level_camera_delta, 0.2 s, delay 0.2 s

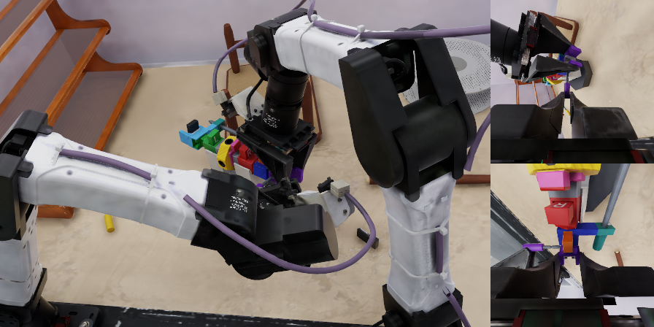R -20 575 499, -26 96 -8, 60 22 77, 38. L -68 554 446, 15 44 89, 26 85 -46, 12. Camera 701, -12 73 68, 99 16 0

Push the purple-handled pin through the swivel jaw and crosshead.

R500500500500500500486 L504503505500500500488
